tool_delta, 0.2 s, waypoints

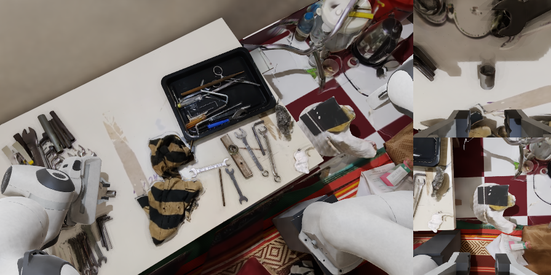R 487 717 339, 0 100 -2, 89 0 45, 23. L -318 947 117, 59 81 0, 1 0 100, 31. Camera 1015, 0 95 30, 100 0 0

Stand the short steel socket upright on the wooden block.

R500500500500500500501 L509500508499501499501
